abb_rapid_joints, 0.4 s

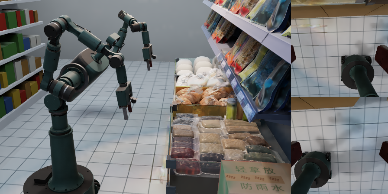R joints 113 75 88 102 -17 47 2, 600 -377 219, 14 -1 -99, 0 -100 1, 86. L joints -116 65 40 -109 -142 74 -55, 617 281 290, 14 -1 -99, 0 -100 1, 86. Base. Camera 894 -1737 812, -14 93 -34, 99 15 0
T_ROB_R: MoveAbsJ [112.8,74.7,88.0,101.9,-17.2,46.9,2.1], vmax, fine, tool0;
T_ROB_R: g_MoveTo 86.0;
T_ROB_L: MoveAbsJ [-116.1,64.6,40.0,-109.0,-141.6,74.1,-55.4], vmax, fine, tool0;
T_ROB_L: g_MoveTo 86.0;
Set_base [0.0,0.0,0.0];

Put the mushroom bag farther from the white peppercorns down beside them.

Set_base [20.4,1.5,0.0];
